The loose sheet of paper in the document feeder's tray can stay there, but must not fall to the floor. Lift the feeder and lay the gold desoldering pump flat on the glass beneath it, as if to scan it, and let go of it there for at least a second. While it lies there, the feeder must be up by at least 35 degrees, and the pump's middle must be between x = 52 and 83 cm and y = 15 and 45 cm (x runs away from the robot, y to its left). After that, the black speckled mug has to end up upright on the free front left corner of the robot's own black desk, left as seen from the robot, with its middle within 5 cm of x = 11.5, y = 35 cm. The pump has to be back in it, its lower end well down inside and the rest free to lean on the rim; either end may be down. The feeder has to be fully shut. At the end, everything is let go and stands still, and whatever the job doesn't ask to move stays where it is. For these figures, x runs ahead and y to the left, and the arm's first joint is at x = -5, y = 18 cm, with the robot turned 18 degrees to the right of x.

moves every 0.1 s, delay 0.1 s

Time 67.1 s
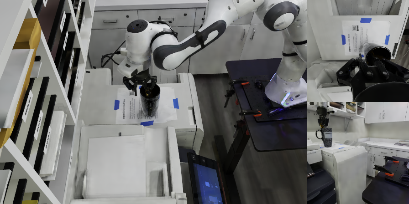C551 R486736448500600500600500502034e601641472

R500498500501500500467
R500498500501500500476
R500498500501500500486
R501498500501500500493
R501485500501500500493
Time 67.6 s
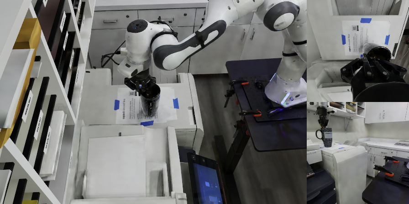C551 R486736448500600500600500502008e601641472

R501471500501500500493
R513455497501497499493
R525442493501495499493
R539448490501492499493
R550460489501490499493
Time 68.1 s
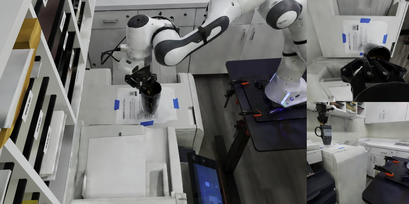C551 R489725444499600498600501507007e605637472

R558475491502488499493
R550486497503490499493
R549491498503490500493
R548491498502490501493
R551491496502489502493
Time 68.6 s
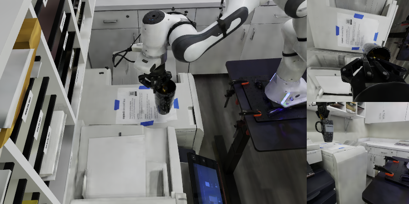C551 R506723440503600499598498519007e616628474

R542489498502491502493
R544487497502491503493
R545487496502490503493
R549488495501489503493
R541488497501491503493
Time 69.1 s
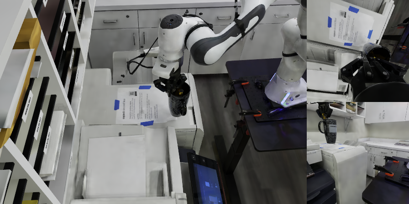C551 R519723436503600499595497530007e625623475

R542488497501491503493
R543488496501490503493
R547488495502489503493
R538488497502491503493
R539487496501491503493
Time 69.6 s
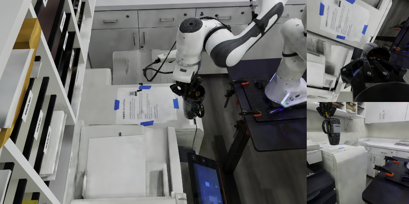C551 R536723431504600500591496541007e637618478

R541487496501490503493
R545488494501489503493
R537488496501491503493
R538489495500491504493
R540489495500490504493
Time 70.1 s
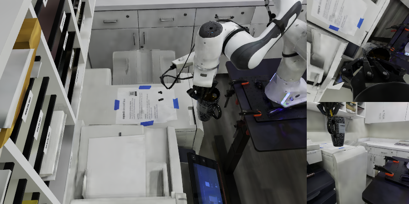C551 R548723428504600501586496551007e646616480

R544490494500489503493
R537490496500491503493
R538490495499491503493
R540492495499490503493
R544493494498489503493
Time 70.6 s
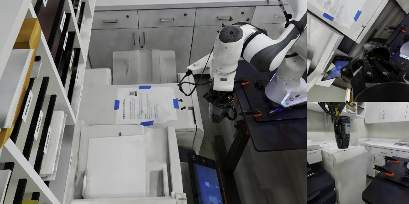C551 R562724425503600503579496561007e655614483

R537492494498491503493
R538493494498491502493
R540494495498490502493
R545496494498489502493
R536495495497492502493
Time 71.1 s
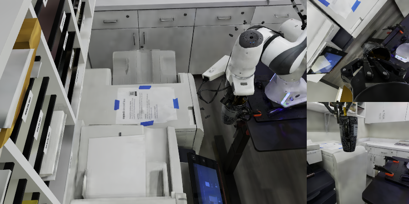C551 R579726422503600504569495572007e665614487

R537497496497492503493
R539498496497492503493
R543500496497491502493
R535498496498493502493
R536500497497493502493
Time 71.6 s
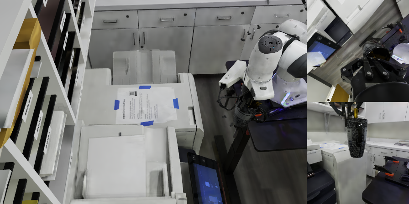C551 R592729420503600504562495578007e672615491

R537502498497492502493
R542505498497491502493
R533502498497493503493
R534503499497492503493
R535505500497492503493
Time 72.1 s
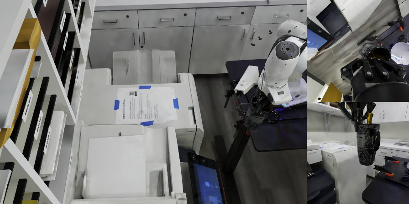C551 R606734420503600504554495584007e677616496

R540508500497491502493
R532504499497493502493
R533505499497492502493
R534506499497492502493
R539509498497491502493
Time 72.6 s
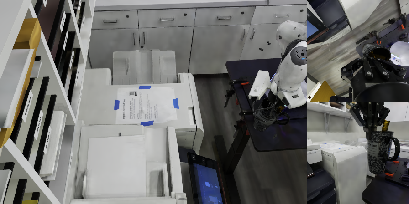C551 R619740421503600505546494589007e681618501

R531506498497492502493
R531509498497492502493
R528510498497493502493
R527512497497493501493
R524510497497494501493
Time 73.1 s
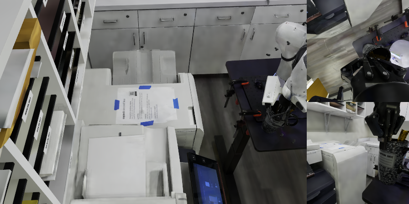C551 R631747422502600505536494593007e682619505

R515510496497496501493
R508510494497498501493
R504509493
R503508493
R503507492
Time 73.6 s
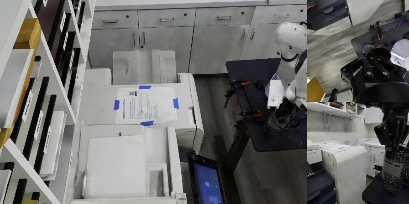C551 R635753423501600504533496594007e681619505

R503506492
R503506492
R503506492e499497489
R503504492e500498490
R501501492
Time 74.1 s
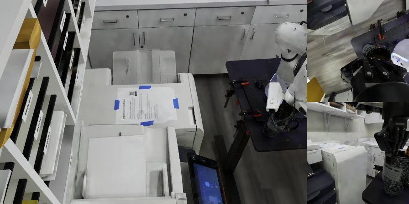C551 R636757422501600504533496594007e679618502

R498498493
R497496493
R497496493
R497496493
R497496494
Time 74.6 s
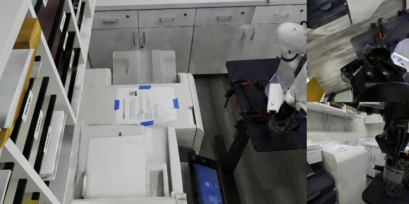C551 R636757422501600503533496594007e679617501

R498496495
R499496496
R500497497
R500498499
hold
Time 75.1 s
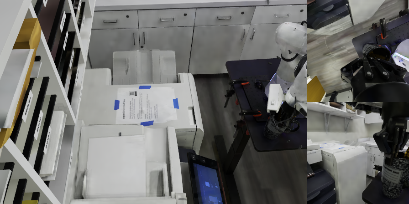C551 R635756420501600502533498594007e679617500

hold
hold
hold
hold
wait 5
R500503499
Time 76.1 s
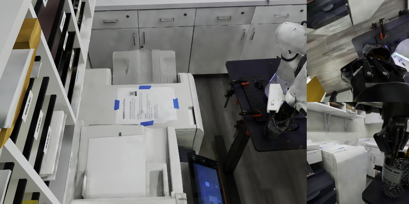C551 R636756421501600503533497594007e679617500

R500507499
R500508499500500500527
R500508499500500500527
R499506498499500501526
R499506499499500501517
R500495500499500501508
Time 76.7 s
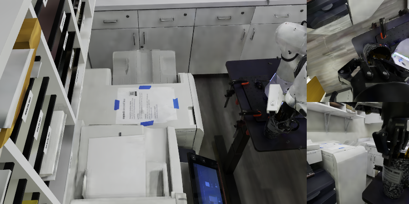C551 R636757420502600503533497594034e680618500

R500483501
R500468501
R500455502
R499445504499500501540
R498440505499500502540
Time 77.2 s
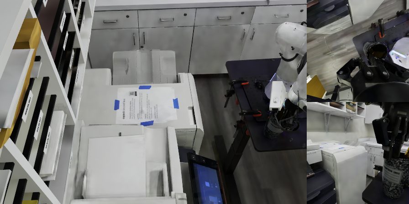C551 R636746419503600503533497594036e684621507

R497438507500500502540
R496438508500500502540
R495457508501500502533
R494476508501500502523
R494493509502501502515
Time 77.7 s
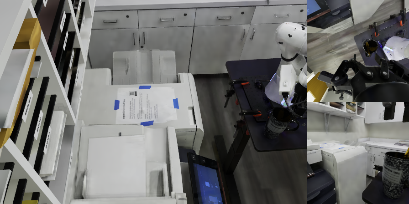C551 R637726418502600500533499594082e692628519

R495501509502501501505
R495503508
R495503507
R496503506
R498503504
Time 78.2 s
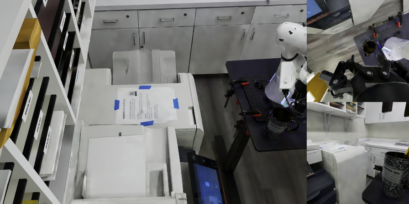C551 R636725420501600502533498594088e693629520

R499503503
R500503501
hold
hold
hold
